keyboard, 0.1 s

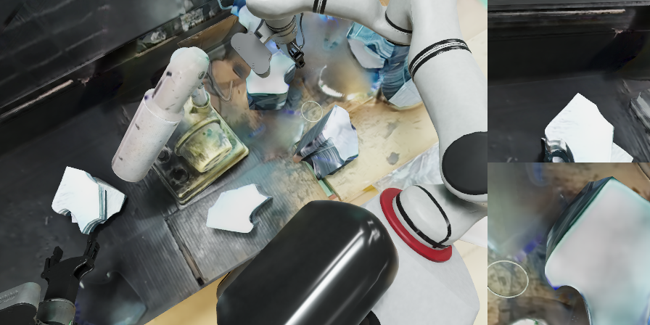R 111 770 434, 21 96 17, -65 1 76, 62. L -333 698 -25, -20 71 67, 94 -4 33, 62. Camera 893, 0 98 21, 100 0 0

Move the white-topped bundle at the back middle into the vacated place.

R> d4 r14 w4
